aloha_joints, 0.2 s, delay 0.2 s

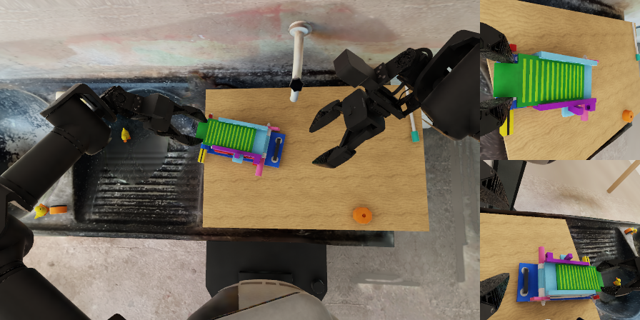R joints 62 -131 -62 -99 -77 39 66, 387 -106 229, -35 62 -70, 89 -2 -46, 86. L joints 85 125 62 -81 49 -10 -61, 459 171 92, -15 -69 -71, -98 21 0, 46. Camera 281 -5 890, 12 9 -99, 1 -100 -9
[1.492, 2.174, 1.084, -1.417, 0.861, -0.166, -1.064, 0.50, 1.090, -2.285, -1.090, -1.720, -1.346, 0.679, 1.149, 0.94]

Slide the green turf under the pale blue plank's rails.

[1.489, 2.176, 1.084, -1.432, 0.862, -0.156, -1.055, 0.00, 1.090, -2.285, -1.090, -1.720, -1.346, 0.679, 1.149, 0.94]
